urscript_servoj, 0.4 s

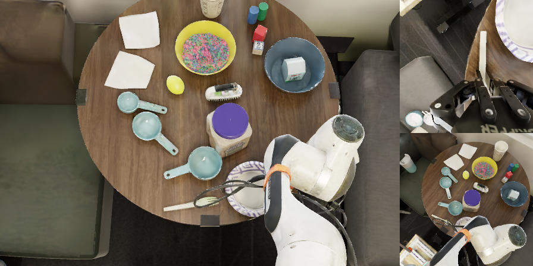R joints -24 -10 3 -138 3 122 13, 414 -147 15, -9 8 -99, 56 83 1, 14. Camera 147 117 1219, 30 1 -95, 4 -100 0
servoj([-0.4131, -0.1693, 0.0525, -2.4109, 0.0454, 2.1344, 0.2282])
rq_move(215)

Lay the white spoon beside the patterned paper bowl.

servoj([-0.4153, -0.1550, 0.0548, -2.4034, 0.0340, 2.1479, 0.2424])
rq_move(255)
